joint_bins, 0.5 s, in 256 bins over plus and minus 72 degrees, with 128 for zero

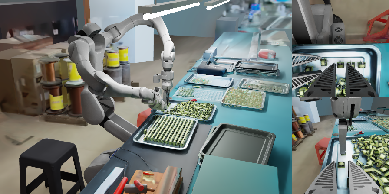R joints -21 -47 -96 -105 50 -11 25, 417 143 30, 1 84 -54, 100 -1 0, 39. L joints -42 38 154 -108 13 -32 -37, 423 219 35, 0 0 -100, 2 100 0, 30. Camera 945 -1674 800, -31 88 -34, 94 34 0

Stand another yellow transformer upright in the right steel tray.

127 131 128 132 127 129 128 85 133 129 126 129 130 130 127 63
